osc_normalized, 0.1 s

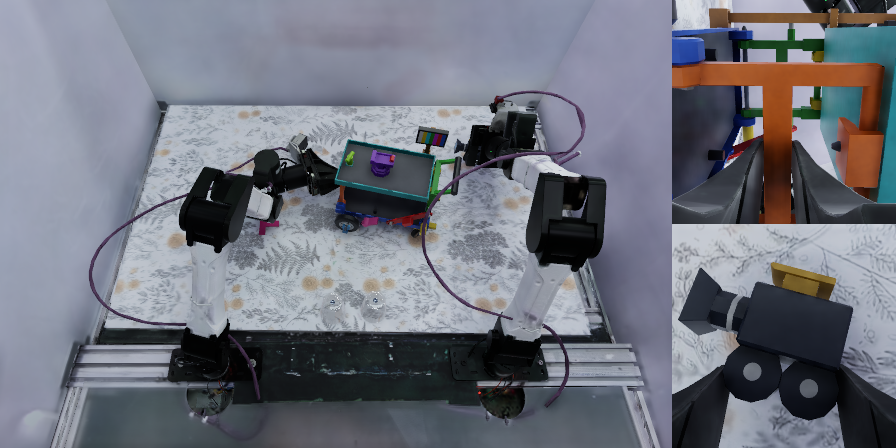R 516 -331 77, 78 12 -61, 6 -99 -12, 58. L 419 23 118, 32 -95 0, 0 0 100, 14. Camera -194 36 937, 50 1 -86, 0 -100 -1

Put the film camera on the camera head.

[-0.047, -0.027, 0.017, 0.041, 0.102, -0.033, 0.63, 0.000, 0.000, 0.000, 0.000, 0.000, 0.000, 1.00]
